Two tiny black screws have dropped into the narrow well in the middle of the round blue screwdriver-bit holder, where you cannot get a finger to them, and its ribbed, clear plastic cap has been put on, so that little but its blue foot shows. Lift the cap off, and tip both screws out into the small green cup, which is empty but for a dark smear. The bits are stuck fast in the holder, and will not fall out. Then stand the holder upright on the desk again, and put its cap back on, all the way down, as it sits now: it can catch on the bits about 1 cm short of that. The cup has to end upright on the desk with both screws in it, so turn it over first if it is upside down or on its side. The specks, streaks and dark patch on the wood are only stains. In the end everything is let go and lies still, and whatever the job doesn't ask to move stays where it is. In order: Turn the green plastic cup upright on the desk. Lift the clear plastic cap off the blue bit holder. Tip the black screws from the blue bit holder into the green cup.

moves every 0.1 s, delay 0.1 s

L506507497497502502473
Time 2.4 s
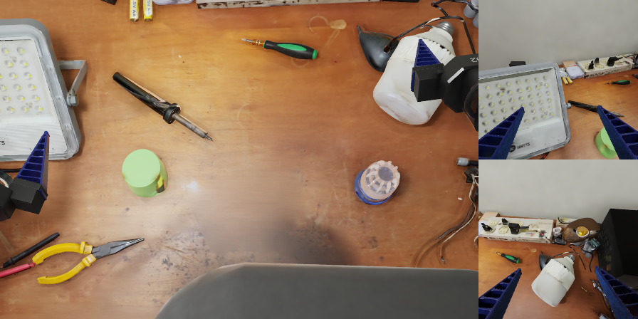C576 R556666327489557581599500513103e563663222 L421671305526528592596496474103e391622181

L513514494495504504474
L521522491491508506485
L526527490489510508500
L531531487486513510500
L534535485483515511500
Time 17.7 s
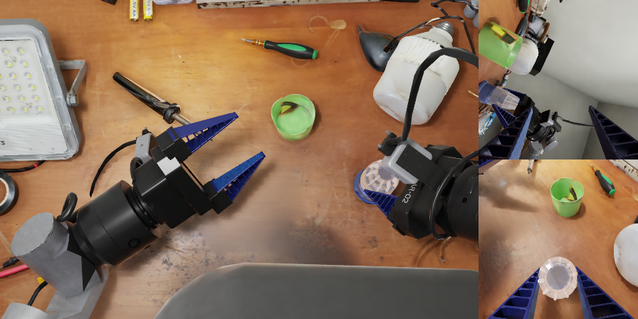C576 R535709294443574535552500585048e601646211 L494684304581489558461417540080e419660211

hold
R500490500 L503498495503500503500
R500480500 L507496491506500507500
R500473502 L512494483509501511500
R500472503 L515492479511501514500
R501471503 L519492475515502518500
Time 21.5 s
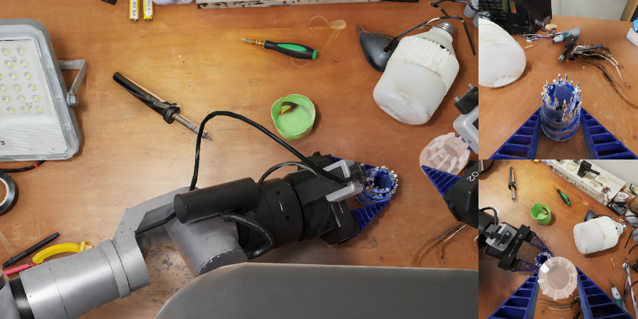C576 R548677295455577546572500570047e609636210 L539715293587540529532500405051e425657244

L499500501500500500460
L500500500500500500460
hold
hold
hold
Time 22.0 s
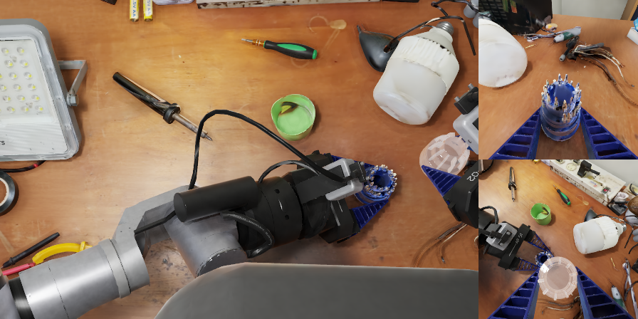C576 R548677295455577546572500570047e609636210 L539715294586541529532500405051e425658243

hold
L500487499
L500474499499500500490
L497464504491497496490
L494463506484496493490
L487466509478495492490
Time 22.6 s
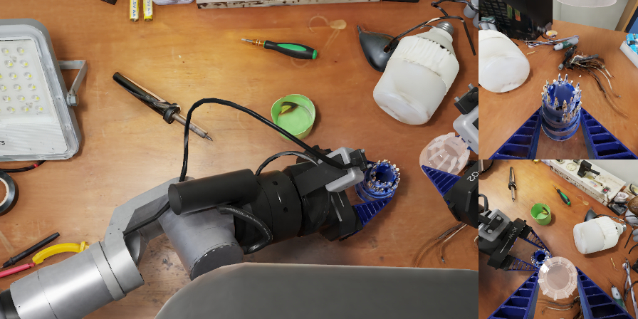C576 R548677295455577546572500570047e609636210 L537705294587542526535486407051e422657242

L484467510473494492490
L479473514469493493490
L477478515466493493490
L475489516464492494490
L474498516464492495490
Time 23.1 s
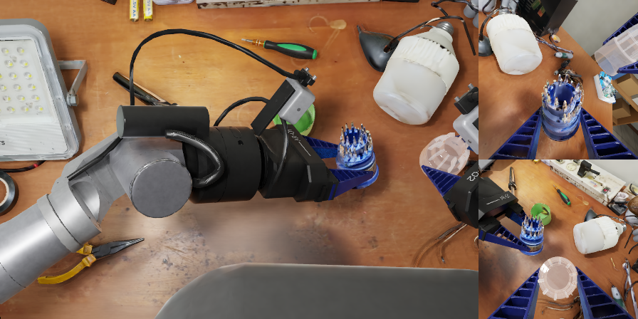C576 R548677295455577546572500570047e609636210 L527693298591541511539431438051e416651249

L477506515467493497490
L480510514470493499490
L486512510475494500490
L488512508480496500490
L492509506486497500490
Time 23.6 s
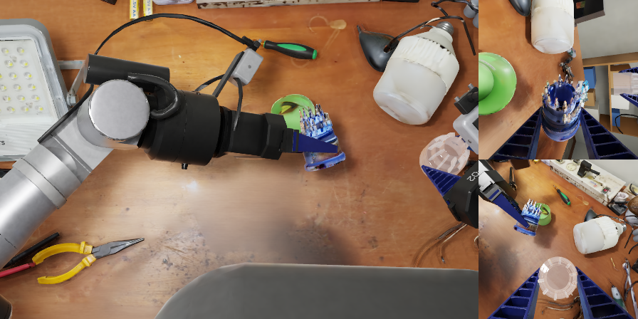C576 R548677295455577546572500570047e609636210 L518698302591541499540410485051e417649254

L495507506490497500490
L499503503495499500490
L500500503
L501498502
L501498501
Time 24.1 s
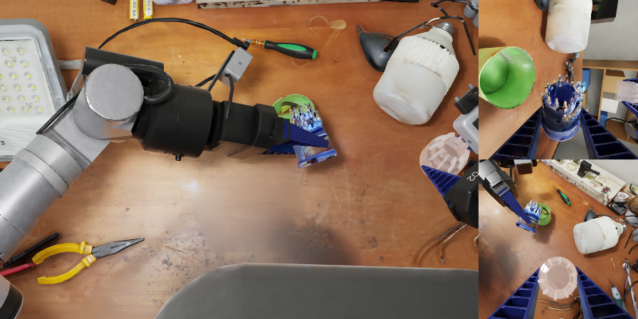C576 R548677295455577546572500570047e609636210 L516700303591541498541409494051e420649256

L501498501
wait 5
L501499501495498500490
L501499502491496500490
L502499502487494500490
L502499502483492500490
L504497502479491501490
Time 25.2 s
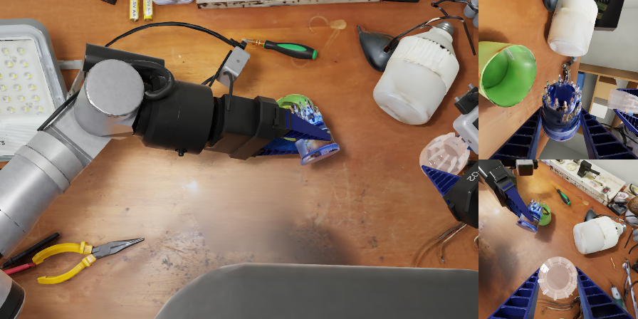C576 R548677295455577546572500570047e609636210 L517699305591540498540410515051e420648257

L504496503477490501490
L504495504479491501490
L503497504481491501490
L502497505482491501490
L502497505482492501490
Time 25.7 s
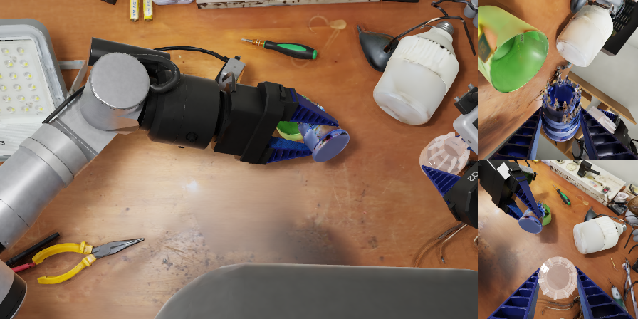C576 R548677295455577546572500570047e609636210 L520696306591541498535424555051e421647259

L502497506482492500490
L502498507482491500490
L502499506482492501490
L503498507483493501490
L502498506487494501490
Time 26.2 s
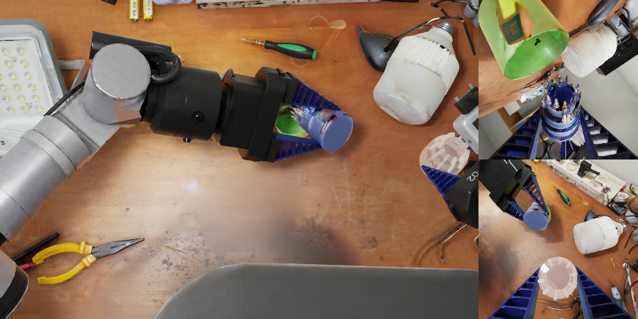C576 R548677295455577546572500570047e609636210 L521694310591541498525448582051e422646261

L501500503491496501490
L500500501496498500490
hold
hold
hold
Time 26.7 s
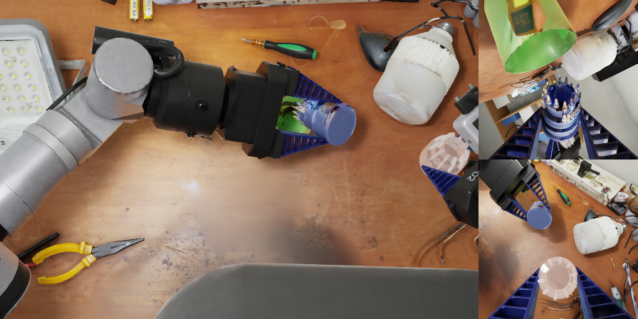C576 R548677295455577546572500570047e609636210 L521694310591541498522455586051e423646262

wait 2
L499502499504502500490
L499502497508504500490
L498502495512506500490
L498502493516507500490
L497504492521509499490
L496505491525511499490
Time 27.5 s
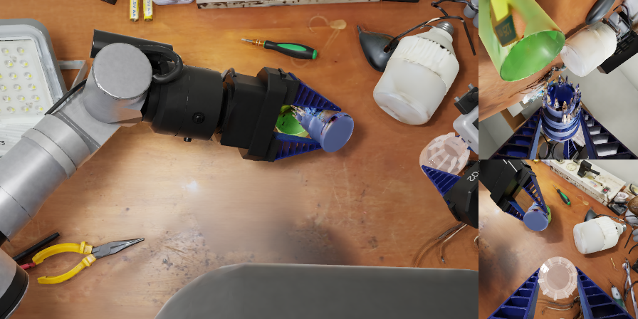C576 R548677295455577546572500570047e609636210 L520695308591541498531433568051e422647260

L495506491529513499490
L495506491532515499490
L494507493533515499490
L495506494534516499490
L502497493535513500490
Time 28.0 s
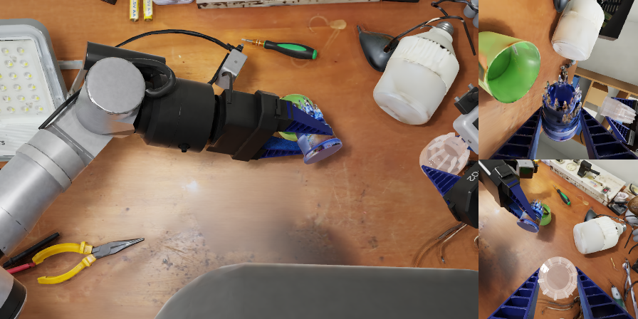C576 R548677295455577546572500570047e609636210 L517699305591541498541409508051e420649256

L509488491536511500490
L517482488537510500490
L522483487537508501490
L526488485537508503490
L526495484537509504490
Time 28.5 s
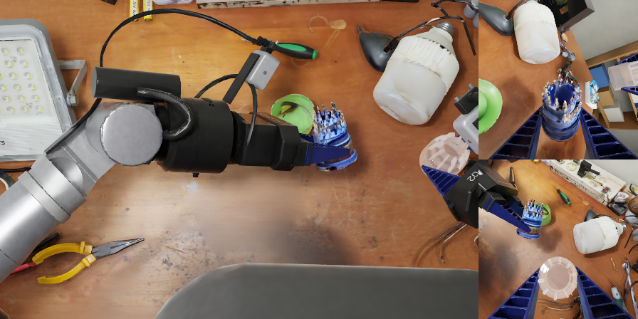C576 R548677295455577546572500570047e609636210 L525693301590542512541429443051e417652249

L525505484535509505490e509513484
L525513485534508506490e514515481
L522518487530507506490
L519522489526506506490
L514524491521504506490
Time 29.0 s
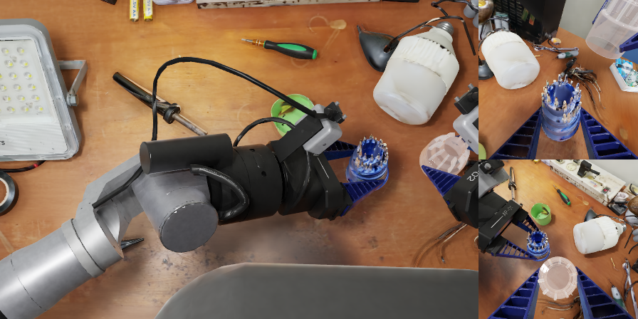C576 R548677295455577546572500570047e609636210 L536700296588541525535480409051e421656242

L511524492517504505490
L507523495511503503490
L504524496507502503490
L502523499503501502490
L502522499
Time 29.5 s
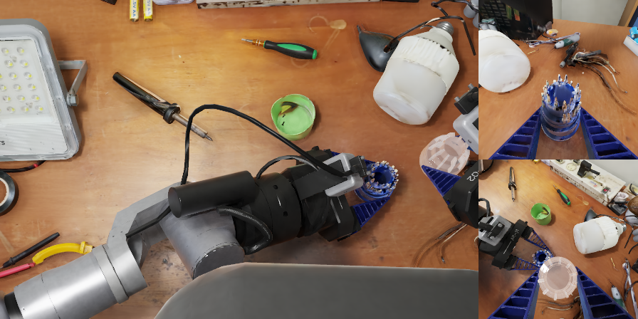C576 R548677295455577546572500570047e609636210 L539712293587541529532499405050e425659240

L500513500
L500505500
hold
hold
hold
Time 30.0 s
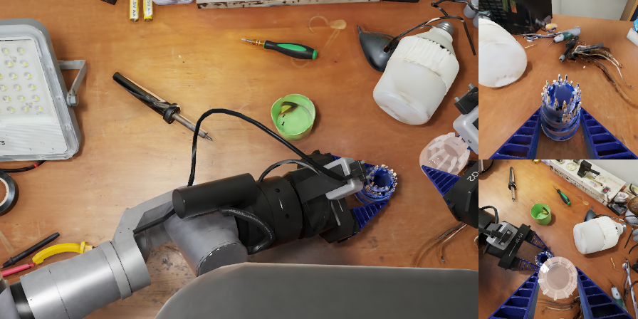C576 R548677295455577546572500570047e609636210 L539715294586541529532499405050e426658243

hold
L500501499501500500532
L500501499501500500532
L500500499500500500527
L500499500500500500508
hold
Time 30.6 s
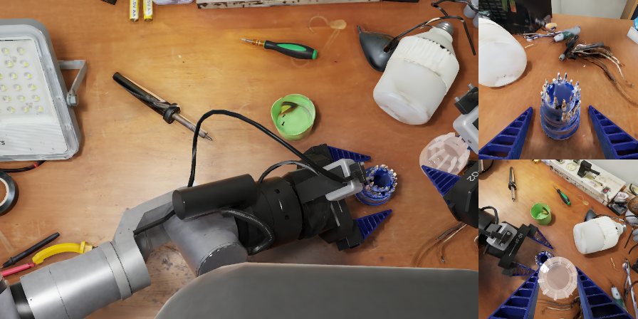C576 R548677295455577546572500570047e609636210 L539716294586541529532500405080e425658242

hold
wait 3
L492496497
L485493494
R494506501500497501490 L476491492
R489512501500494501490 L474488490
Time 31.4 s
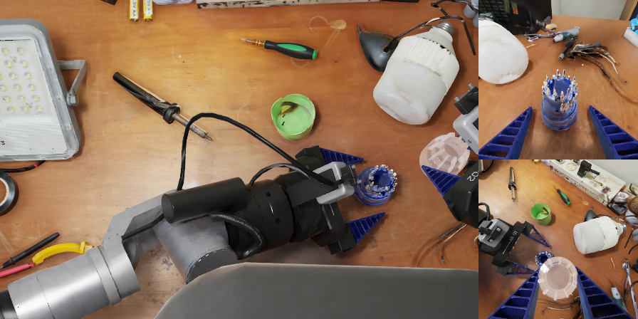C576 R547677295455577546570499571047e609637210 L534713292586541529532500405081e420657239

R481521500500490501490 L473487484
R476526499501488501490 L475487479499500499500
R475529497501488502490 L481491481
R477529496500488502490 L487493486499501500500
R486525497500493501490 L494496493
